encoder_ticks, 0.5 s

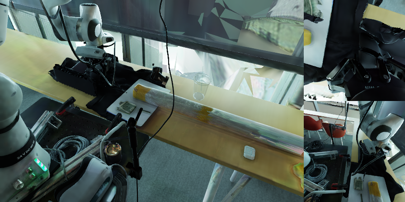R joints 1 32 12 -120 -11 150 5, 552 132 93, -3 0 -100, -28 96 1, 51. Camera -152 -544 745, 66 34 -67, 47 -89 0
2055,2406,2186,678,1920,3751,2104,51

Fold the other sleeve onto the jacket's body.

2054,2403,2187,676,1927,3748,2098,0
